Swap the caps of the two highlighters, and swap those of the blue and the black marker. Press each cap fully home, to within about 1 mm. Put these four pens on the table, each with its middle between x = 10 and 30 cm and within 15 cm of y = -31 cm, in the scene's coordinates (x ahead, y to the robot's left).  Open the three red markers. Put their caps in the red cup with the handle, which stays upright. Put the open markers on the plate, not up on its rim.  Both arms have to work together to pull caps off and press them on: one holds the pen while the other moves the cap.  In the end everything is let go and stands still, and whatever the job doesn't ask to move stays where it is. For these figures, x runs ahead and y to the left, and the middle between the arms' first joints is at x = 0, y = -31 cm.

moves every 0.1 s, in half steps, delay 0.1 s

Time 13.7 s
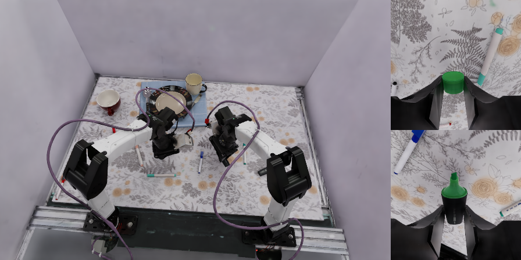C558 R531725354489599504586508551025 L466725355512599501517499401026

R524562478477514462490 L469562492494490533490
R522556476482510473490 L475544492497494518490
R518548477487506481490 L479536488499496512490
R516536479489504487490 L480528479497498510490
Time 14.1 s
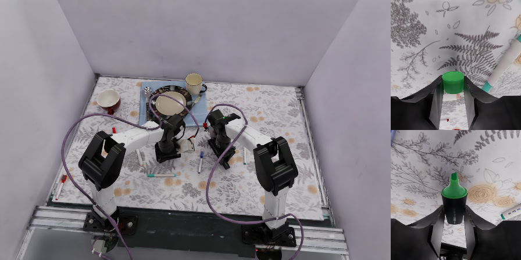C558 R533731354498600500588502547025 L465731357505600503520502402026

R516530477489502489490 L478526474493498511490
R516528475489502489490 L478520472491498509490
R516528473487502487490 L476516472491498509490
R516528473487502487490 L476514470491498509490
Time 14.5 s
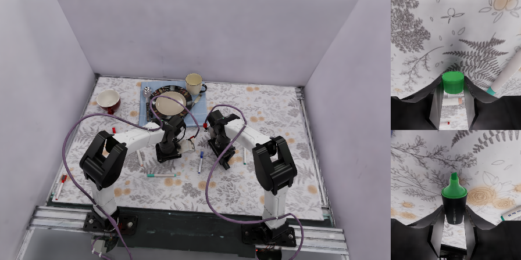C558 R533731354498600500589502546025 L466733357505600504520503402026

R516526473487502489490 L476514470489498509490
R516524473487502489490 L476512470489498509490
R514520473489502489490 L478510474491500509490
R510514479491500493490 L482506479492500507490
